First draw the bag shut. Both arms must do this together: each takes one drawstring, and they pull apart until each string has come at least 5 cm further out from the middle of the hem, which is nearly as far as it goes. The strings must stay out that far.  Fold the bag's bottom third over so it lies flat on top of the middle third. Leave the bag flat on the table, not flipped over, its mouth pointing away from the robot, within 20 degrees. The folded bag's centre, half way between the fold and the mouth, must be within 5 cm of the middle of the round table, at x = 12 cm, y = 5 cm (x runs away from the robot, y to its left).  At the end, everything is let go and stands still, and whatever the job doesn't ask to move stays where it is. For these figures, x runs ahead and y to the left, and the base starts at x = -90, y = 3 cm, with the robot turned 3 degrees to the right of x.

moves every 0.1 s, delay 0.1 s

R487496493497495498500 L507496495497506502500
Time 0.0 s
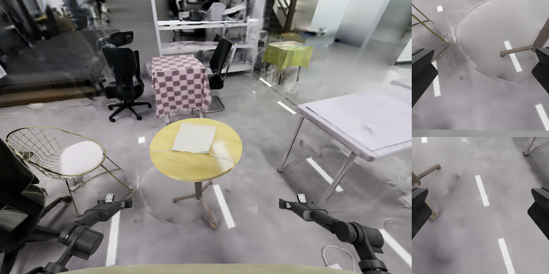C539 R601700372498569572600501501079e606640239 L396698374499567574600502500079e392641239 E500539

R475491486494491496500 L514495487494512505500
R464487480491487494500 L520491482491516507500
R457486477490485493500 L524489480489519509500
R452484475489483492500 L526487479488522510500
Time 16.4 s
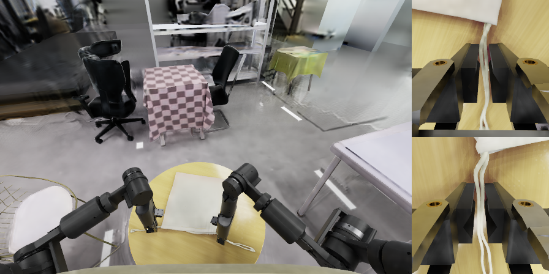C539 R517695326499600500542500591009e573619285 L444695337500600500513500401009e396624288 E500539

hold
hold
R507499499 L494499501
R512498498 L488498502
R518498497 L482497503
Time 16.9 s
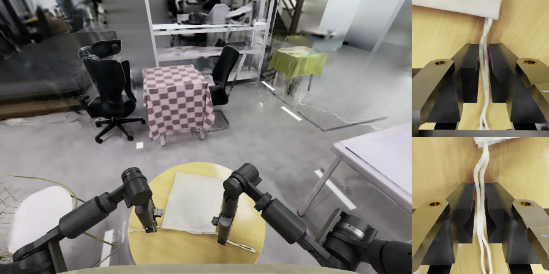C539 R518695325500600500543500590009e575620285 L443695337500600500513500401009e394623288 E500539

R522497496 L478497503
R522497496 L478497503
R522498496 L478497504
R518499497 L482498503
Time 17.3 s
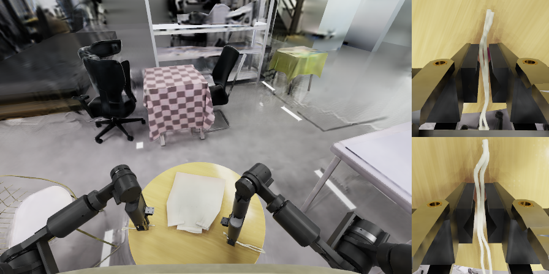C539 R527693324500600500543500590009e582623284 L434694338500600500512500401009e388623288 E500539

R513499498 L487499502
R507499499 L493499501
R502500499
R502500499
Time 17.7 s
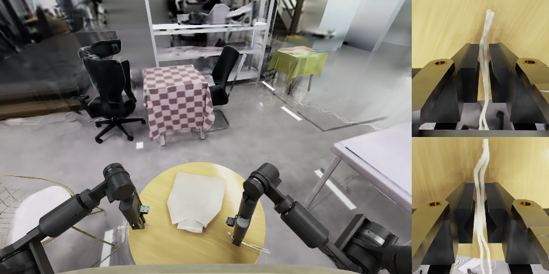C539 R530692324498600500543500590009e586624283 L431693339501600501512500401008e385622287 E500539

R502500499
R502501500
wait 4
R504500488500503500492 L504500503500504500492
R506500477500507500492 L509500506500508500492
R508501466500512499492 L515500509500512501492
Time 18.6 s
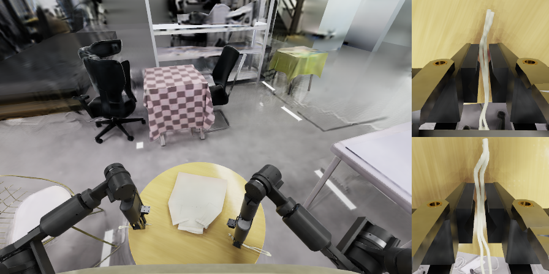C539 R531692321498600500546501589009e587626281 L432693339502600500509500400008e386622288 E500539

R508501460500514499492 L520500511500514501492
R508502455499516500492 L526499514500516500492
R507501454499518500492 L530499516500518500492
R505501455500518499492 L535499517501518500492
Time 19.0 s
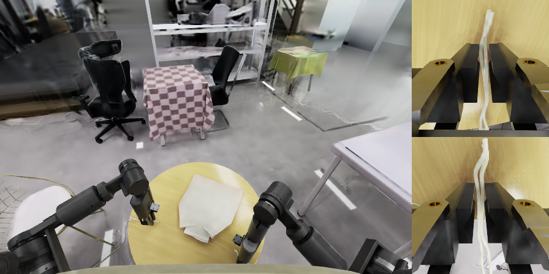C539 R534692304498600500565501576009e590632269 L442693344501600500486500401008e393617295 E500539

R504501456500518499492 L539499518501518500492
R504501461500518500492 L540499517500518500492
R503502464499517500492 L541499517500517500492e543481512
R502502472499513500492e505504482 L533500514501513500492e538485507
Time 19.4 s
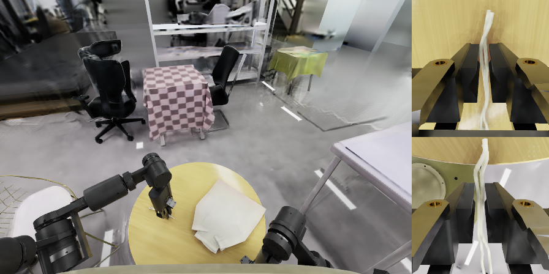C539 R536693287498600501584501555009e591637255 L458694351501600500459500409008e407610302 E500539

R502503480500509500492e507502491 L526501510501509500492
R502504488500506500492 L515503506500505500492
R501504493499503499492 L508502504500502500492
R501502497 L502501502
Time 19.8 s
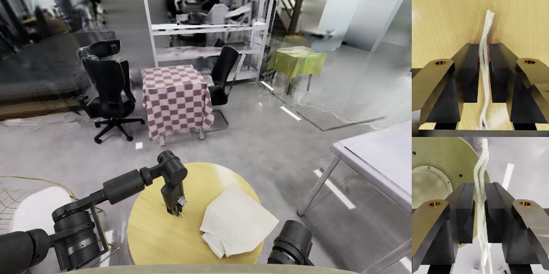C539 R536694281498600502590501544009e593638250 L468695354501600500448500415008e418605304 E500539

R501501498e503499504
R501501498e504500504
hold
hold
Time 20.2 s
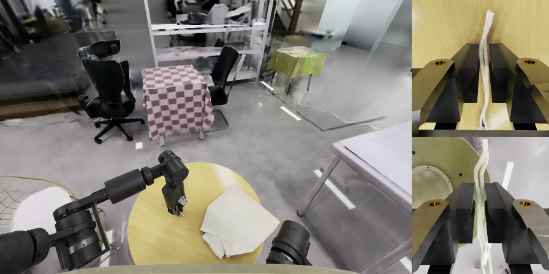C539 R536694280499600501590501543009e593638250 L468695354501600500447500415008e419604304 E500539

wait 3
R501499499500500500514 L499499502500500500514
R501498499500500500505 L499498502500500500505
R502493499499500500521 L498490501501500500518
R501487501500499500515e502497514 L500483499500500500513
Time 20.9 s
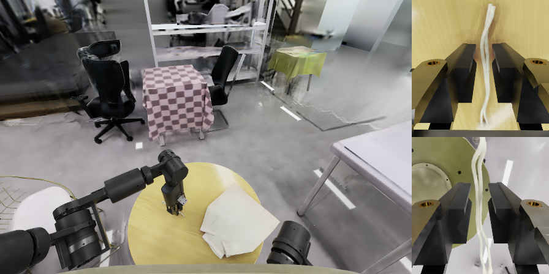C539 R537694279500600500590500543017e594638252 L467694355500600500448501415016e418604305 E500539

R506483507501499503516e518494527 L493477499500500500510
R511482514501499506507 L488472499
R522486524501499509511 L477472497
R531488534502497512509 L470474496
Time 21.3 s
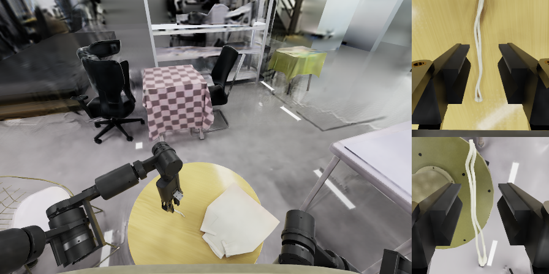C539 R539687282492600501591507542034e608630267 L463683355500600501448501415026e412604305 E500539

R541491541503498514513e606407547 L462477495
R543494545503499516508 L459478494
R540494545503499517512 L458479494
R542495545502501517508 L458479494
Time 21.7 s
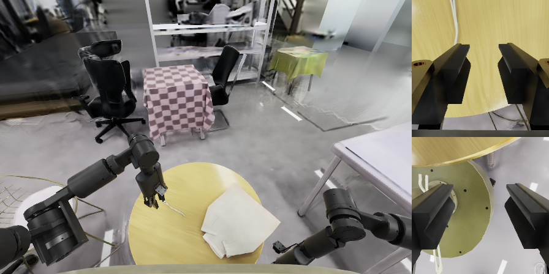C539 R554684298470595503584525548047e648600282 L447672353500600501448501414026e399605305 E500539

R538498545502501517512 L459483495
R531499546502501518508 L460486495
R529504550501502518508 L462491494
R523508550500502519505 L464495494
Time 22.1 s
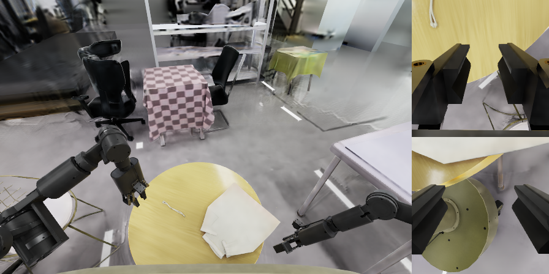C539 R569684318446584505574544551059e664590268 L430665351500600501448501414026e385606303 E500539

R518509549501501517505 L466498495
R511507546502500517500 L469500496
R509507536501501513500 L476500496e487503492
R506504526500501510500 L483500497e491503494
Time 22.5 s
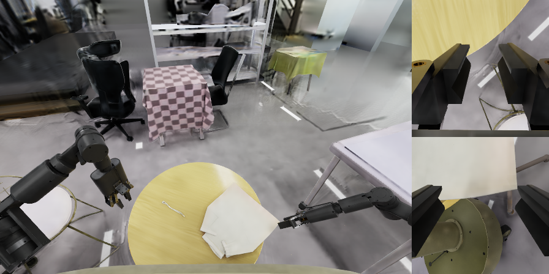C539 R577687339427568507561560552063e658600270 L416665349500600501448501414026e375606299 E500539

R501502513500499505500 L492501498
R498500504 L497500500
hold
hold
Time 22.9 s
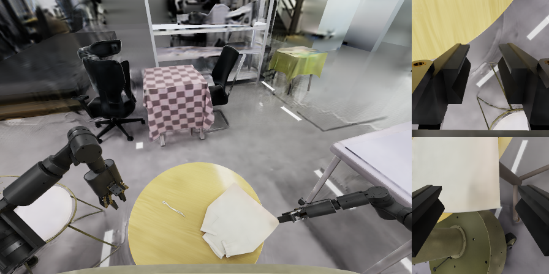C539 R578688343423563507557564552063e652605274 L412665348500600501449501414026e373607298 E500539

hold
R494505501
R487511501
R481515501
R479518500
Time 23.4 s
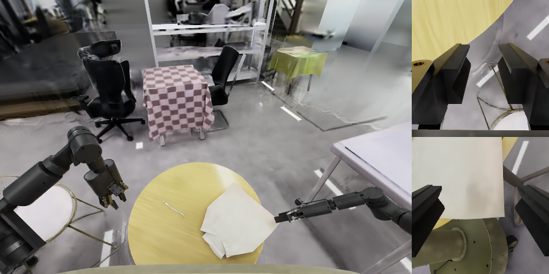C539 R574690344422562507556564552063e650606275 L412665348500600501448501414026e373607298 E500539

R482510500
R488501499
R496490499501500500494
R501481500501500500494
